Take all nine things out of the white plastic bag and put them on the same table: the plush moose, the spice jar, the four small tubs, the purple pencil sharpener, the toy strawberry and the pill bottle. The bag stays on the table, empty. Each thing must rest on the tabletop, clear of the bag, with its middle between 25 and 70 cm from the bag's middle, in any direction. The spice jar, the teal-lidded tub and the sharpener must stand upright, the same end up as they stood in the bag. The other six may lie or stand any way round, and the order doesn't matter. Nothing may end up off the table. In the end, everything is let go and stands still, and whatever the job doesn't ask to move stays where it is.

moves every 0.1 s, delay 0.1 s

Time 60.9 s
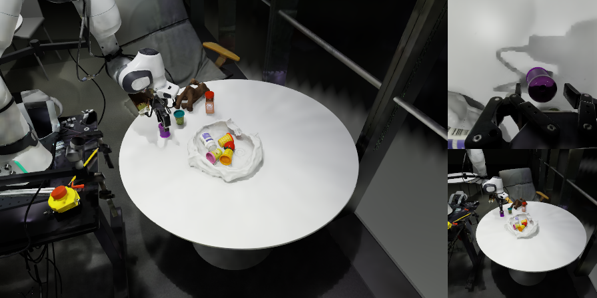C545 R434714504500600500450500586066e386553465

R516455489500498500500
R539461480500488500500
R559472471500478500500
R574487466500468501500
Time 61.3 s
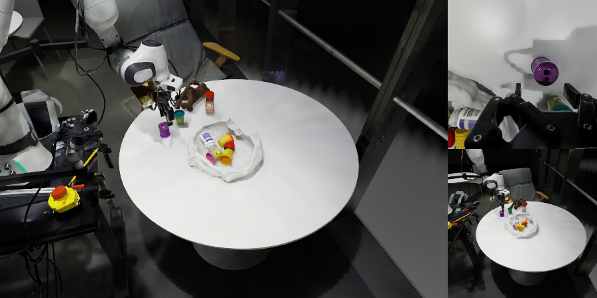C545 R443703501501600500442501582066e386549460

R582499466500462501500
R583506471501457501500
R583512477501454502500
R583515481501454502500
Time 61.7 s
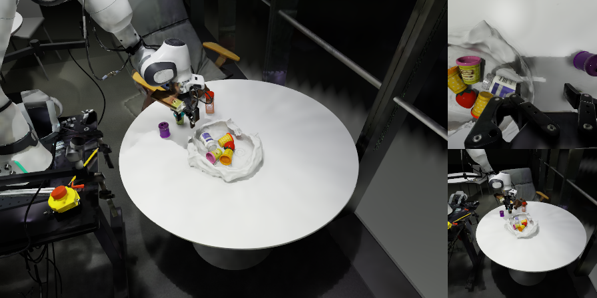C545 R467700488501600499415502552066e394552450

R585516483501454502500
R584516485501459501500
R582516485502463501500
R570520489502473501500
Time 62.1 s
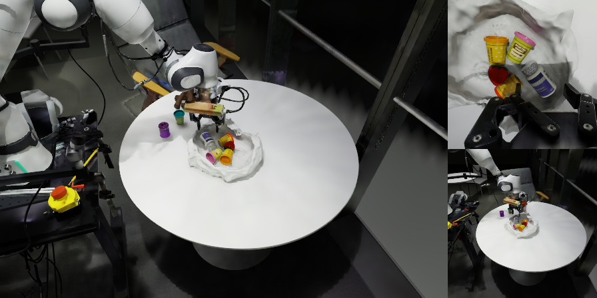C545 R490701479500600498401501512066e404562443

R560524492502481501500
R542528499502488500500
R527530504502493500500
R516525507502496500500
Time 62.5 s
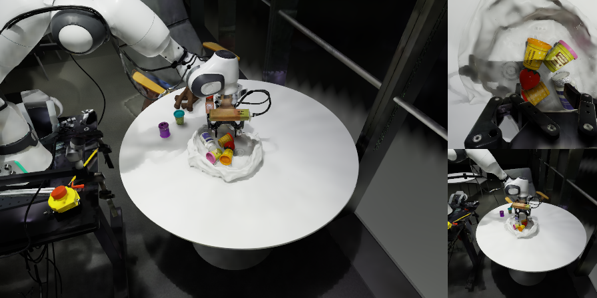C545 R503705475500600498400500497066e411573440

R509517507502498501500
R507510506
R506506505
R505505504
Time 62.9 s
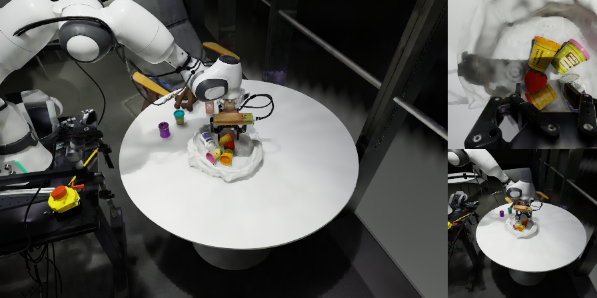C545 R504708476500600498400500496066e412577441

R504506504
R503507503
R502506501
R501504500
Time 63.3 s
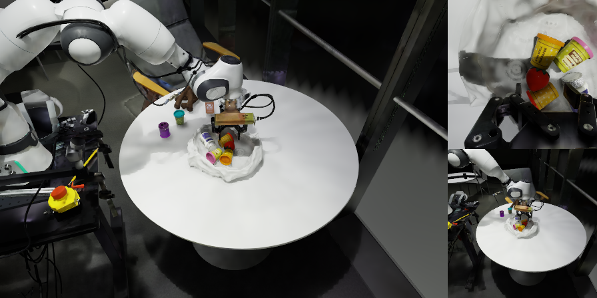C545 R505709477499600499400499495066e413579441

hold
hold
R500498501
R499498501
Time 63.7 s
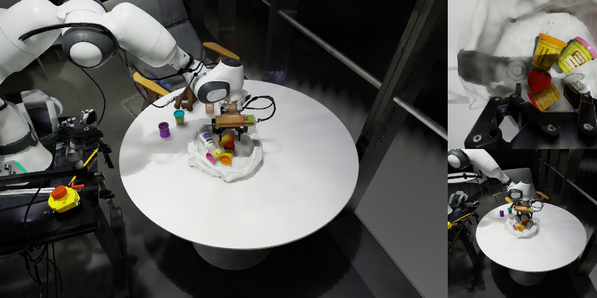C545 R505710477499600500400499495066e413580440

hold
R499499499
R499499499
R499499499
R499499499
R499499499
R499499499
R499499499
R499499499
R499499499
R499499499
R499499499
R501506498500507500500
R503513498500514500500
R503522498500514500500
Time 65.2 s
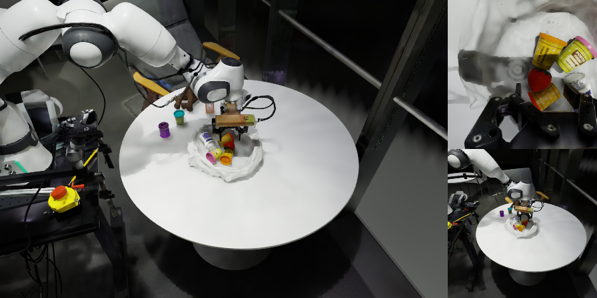C545 R506710476499600499400499499066e413580440

R503530500500510499500
R502531503501506499500
R502528506502504498500
R505520507502504498500
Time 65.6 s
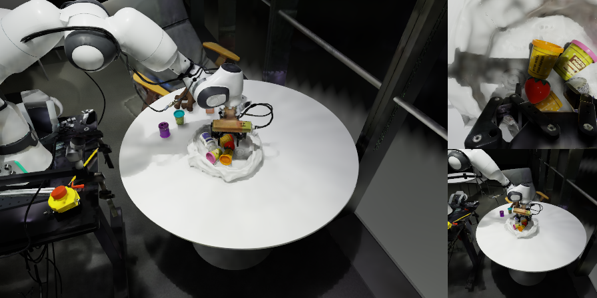C545 R503716474497600498400498504066e414583440

R507513507502504497500
R509508507502503497500
R509506507502503497500
R509506507501503497500
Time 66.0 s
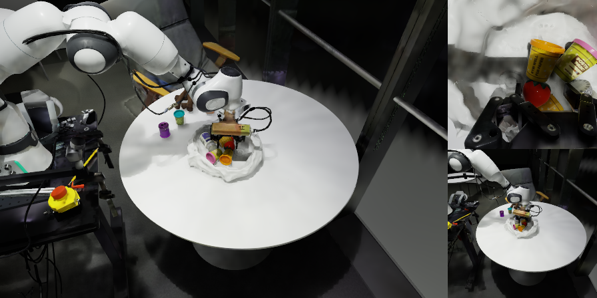C545 R503718474497600499400498505066e414584441

R508507507501503497500
R507507506501503498500
R504506505
R503504502
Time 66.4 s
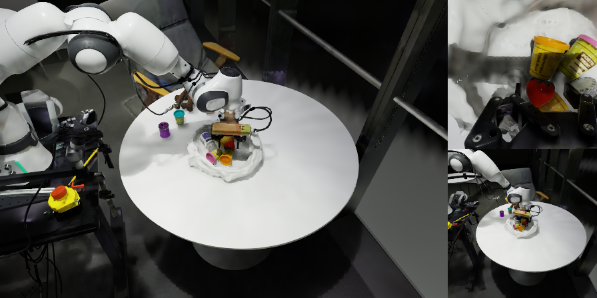C545 R505720476500600499400500507066e415586442

R502501500
hold
hold
hold
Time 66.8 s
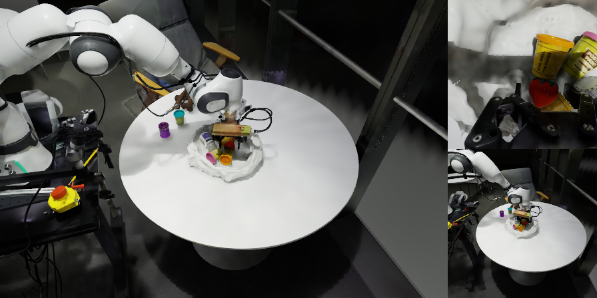C545 R505720476500600500400500508066e415587442

R498499500
R498499500
R498499500
R498499500
R498499500
R498499500
R498499500
R498499500
R498499500
R498499500
R498499500
R498499500
R498499500500500500460
R498499500500500500460
R498499500500500500460
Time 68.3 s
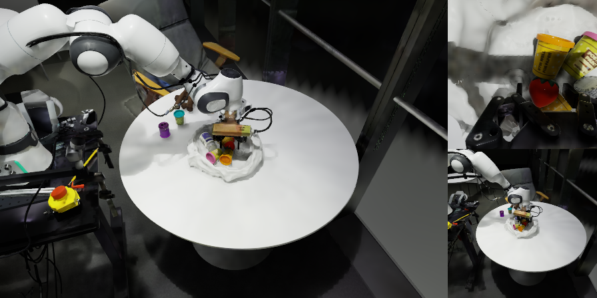C545 R505720476500600500400500508053e415587442

R499499500500500500460
R499498500500500500460
R499498500500500500460
R500498500500500500460
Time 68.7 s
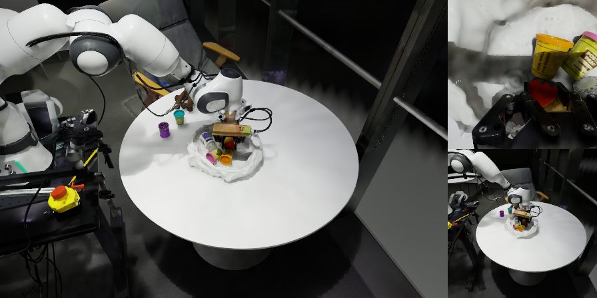C545 R505720476500600500400500507043e415587442

R500499499500500500460
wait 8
R500491499
R499482499
R495460499
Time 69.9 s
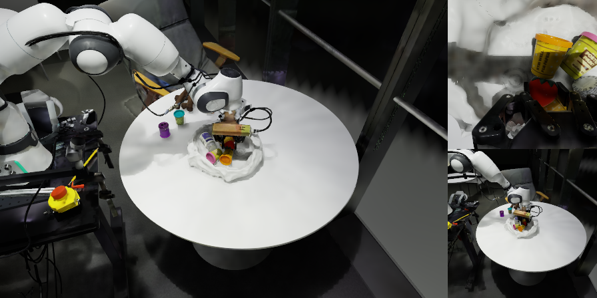C545 R505719476500600500400500507043e414584442

R490442499
R462443500
R434451501
R409473501
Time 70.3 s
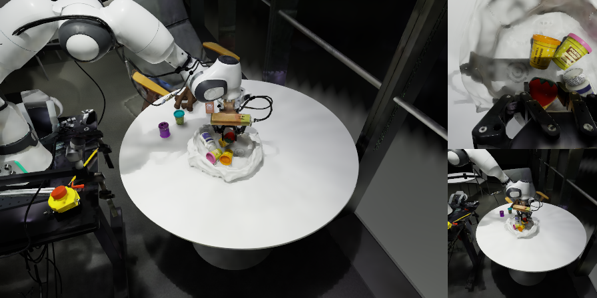C545 R501704477501600499400501507043e410572441

R397490502
R392502501
R393506501
R397505501
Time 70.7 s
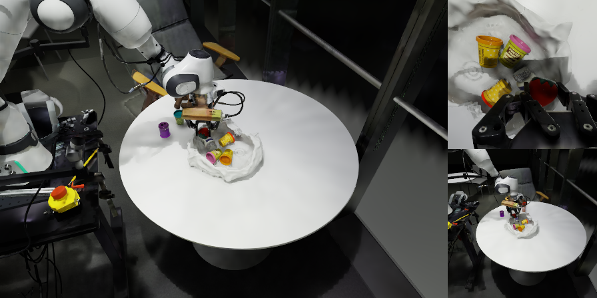C545 R471705478498600501400498508043e401556441

R402503500
R408503500499499497490
R413505501499499497490
R433515501499498497490
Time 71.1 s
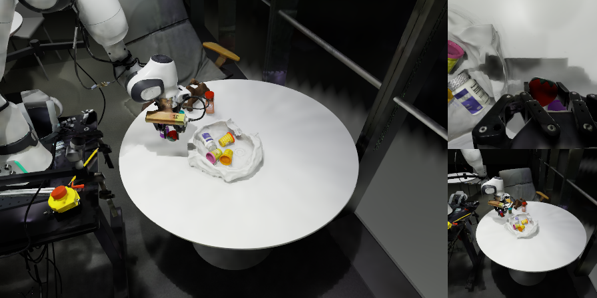C545 R440709479497600500400497509043e394549445

R452525502500498497490
R479528503500499497490
R497530503500499497490
R509528504500498497490
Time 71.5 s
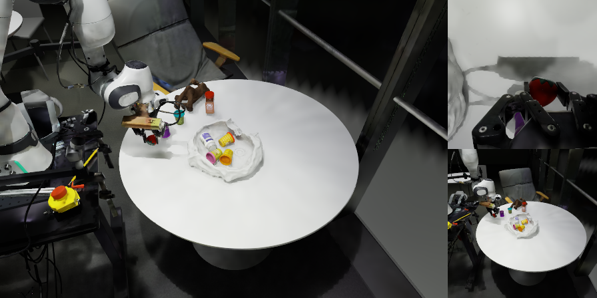C545 R424715478498600500400498509043e391549451

R513526506500498497490
R515520508500498497490
R516515509500498498490
R515510509500498498490
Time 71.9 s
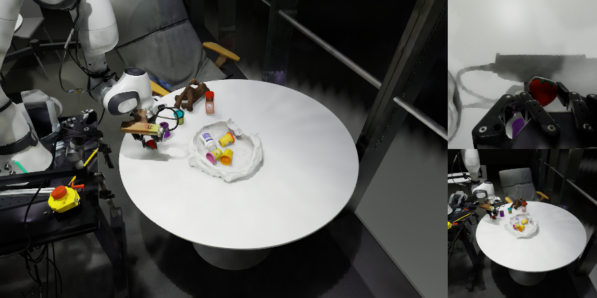C545 R424719477498600499400498509043e393552453

R515508509500498498490
R514507508500498498490
R514507508500498498490
R511507507
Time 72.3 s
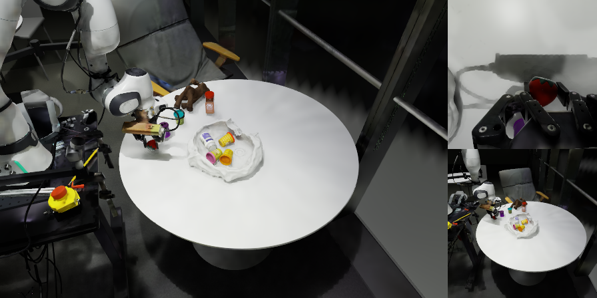C545 R426720478499600500400499508043e394553454

R507506505
R503504503
R501502501
hold
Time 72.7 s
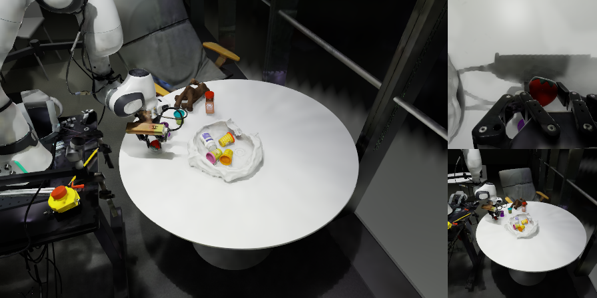C545 R428722480500600499400500507043e395555455

R500498499
R500498499
R499498499
R499498500
R499498499
R499498499
R499498499
R499498499
R499498499
R499498499
R499498499
R499498499
R499498499
R499498499
R500498500
hold
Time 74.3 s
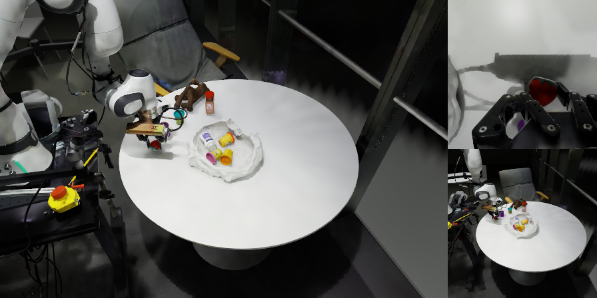C545 R428721479500600499400500507043e395555455

hold
hold
hold
hold
R500500499500500500519
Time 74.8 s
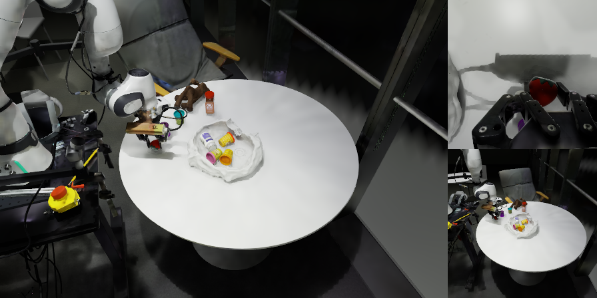C545 R428721480500600500400500507043e395555455

R500500500500500500519
R500500500500500500519
R500500500500500500512
hold
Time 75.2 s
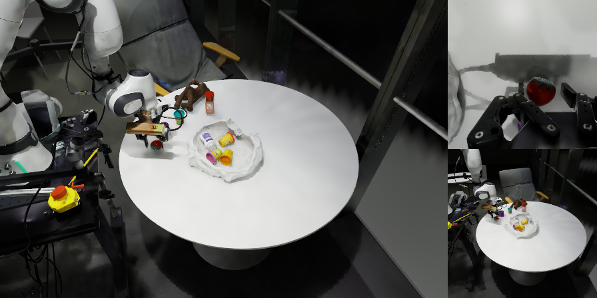C545 R428721479500600500400500507062e395555455

hold
hold
hold
hold
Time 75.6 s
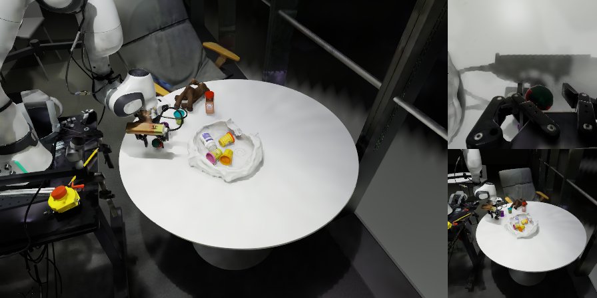C545 R428721479500600500400500507062e395555455

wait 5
R499490500
R499480499
R508460499500502500500
R517444500500503501500
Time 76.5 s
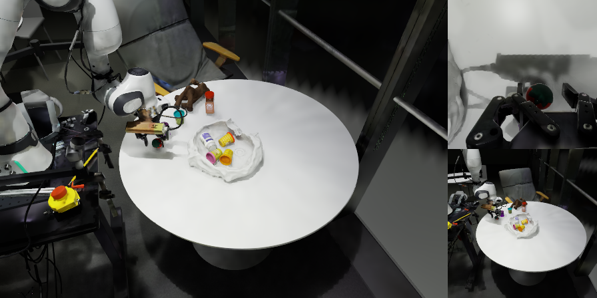C545 R429718480501600500400501508062e393552453

R544450502500513501500
R567462503499522501500
R584480506500533502500
R592496513500540502500
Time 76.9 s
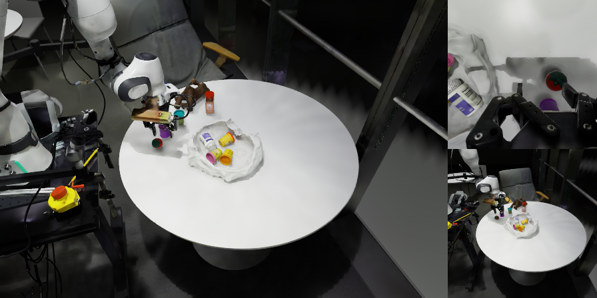C545 R446703478503600500404503526062e390546447

R595507518501544503500
R597515520501545503500
R596520520501542503500
R595522520501539503500
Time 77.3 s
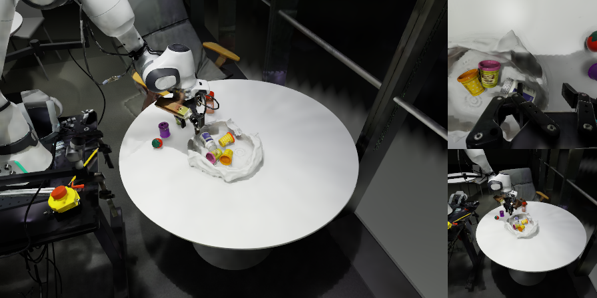C545 R474699480503600500425502566062e396553447

R583526521500530503500
R572529522500522503500
R549534521500513503500
R530538519500507503500
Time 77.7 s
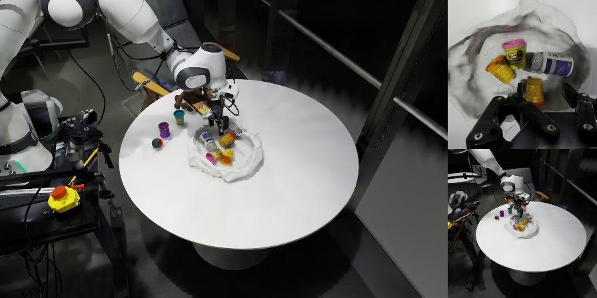C545 R496701481502600500444502583062e404565450

R514533516500503503500
R506526514
R502518513
R500512512
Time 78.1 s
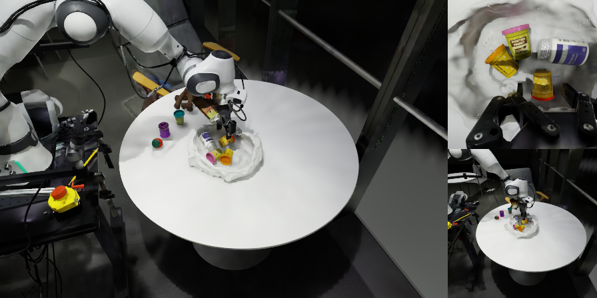C545 R500707483502600499446502584062e408573451

R498511511
R497511511
R497511509
R498509506
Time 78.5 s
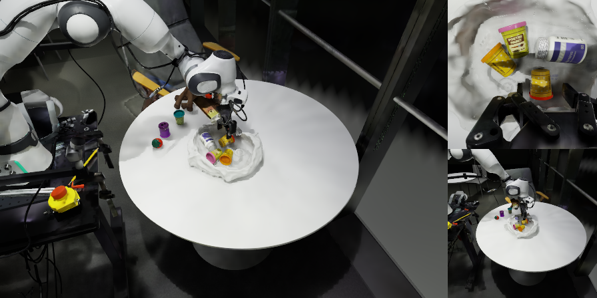C545 R499708485500600500447500585062e408575452

R500506502
R501502499
R501499498
R500497498
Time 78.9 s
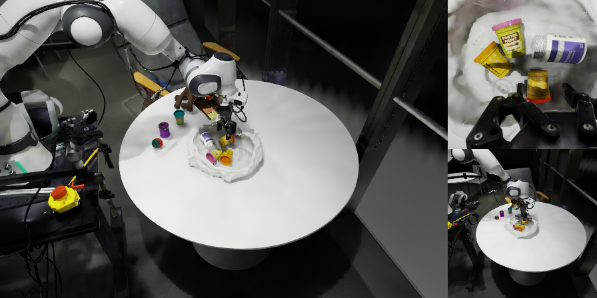C545 R500710486500600499447500585062e408577454

R499497499
R498498500
R498498500
R498498500
R498498500
R498498500
R498498500
R498498500
R498498500
R498498500
R498498500
R498499500
